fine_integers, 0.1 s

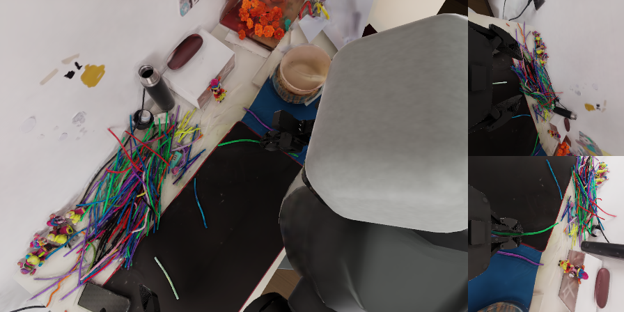R 211 -108 41, 53 24 -82, 36 -93 -3, 5. L 272 446 233, 76 -29 -58, -38 -92 -3, 92. Camera 175 117 863, 11 -15 -98, -82 -57 0
21134,-10815,4051,-28178,-5162,-8837,461,27170,44638,23328,26085,-5398,13586,9240

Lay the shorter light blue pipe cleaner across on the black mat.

23324,-7064,3925,-27255,-7427,-8762,0,27170,44638,23328,26085,-5398,13586,9240
